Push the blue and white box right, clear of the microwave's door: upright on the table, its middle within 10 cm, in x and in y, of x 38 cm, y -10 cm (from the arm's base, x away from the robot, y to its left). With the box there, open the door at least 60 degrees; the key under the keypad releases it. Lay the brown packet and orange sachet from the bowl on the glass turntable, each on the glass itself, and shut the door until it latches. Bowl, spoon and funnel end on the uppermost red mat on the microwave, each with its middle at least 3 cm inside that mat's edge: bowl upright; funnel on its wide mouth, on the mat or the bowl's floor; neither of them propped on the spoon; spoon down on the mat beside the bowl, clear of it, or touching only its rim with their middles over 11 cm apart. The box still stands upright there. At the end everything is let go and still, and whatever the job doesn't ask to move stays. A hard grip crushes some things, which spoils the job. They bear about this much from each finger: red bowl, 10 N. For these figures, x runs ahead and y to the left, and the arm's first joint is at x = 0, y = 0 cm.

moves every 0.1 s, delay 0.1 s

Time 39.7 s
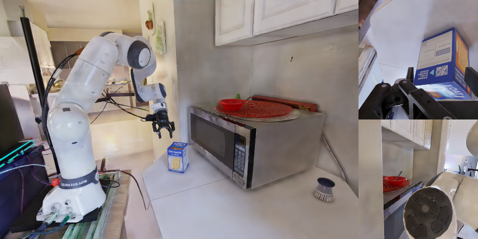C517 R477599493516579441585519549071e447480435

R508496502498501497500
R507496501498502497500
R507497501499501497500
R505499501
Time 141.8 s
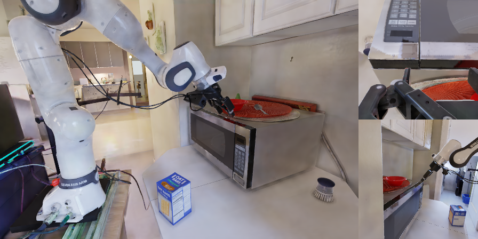C517 R552550438555581522460502592083e417456388

R464478494
R465478494
R469486493
R472495493
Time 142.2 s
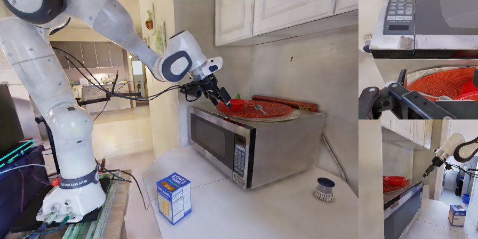C517 R548542438554581523460501592088e411456384

R476502492
R478507492
R480508493
R480508493
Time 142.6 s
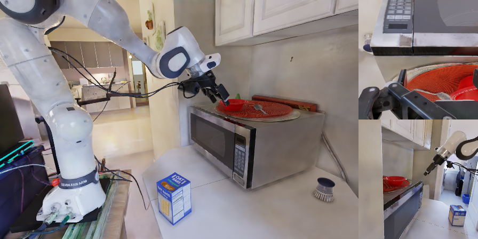C517 R546540438554581523460501592088e408456381

R482505494
R486503496
R492500497
R497499499
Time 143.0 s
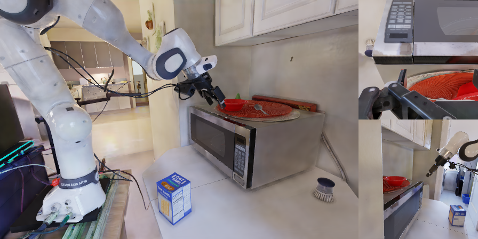C517 R542542436553582522460500592088e405456380

hold
R503501501
R504501501
R504501501
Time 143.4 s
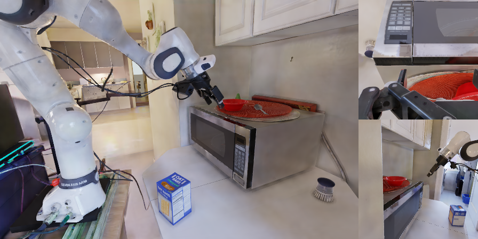C517 R540541436553582523460500592088e404456379

R504501501
R504501501
R504501501
R504501501
R504500501
R504499501
R504498501
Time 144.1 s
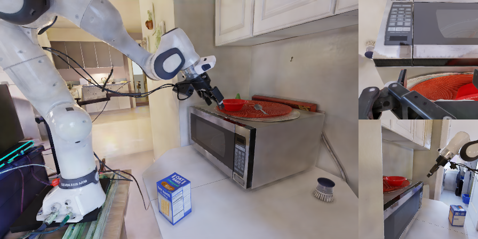C517 R541542436552582522460500592088e404456379

R503498501
hold
hold
hold
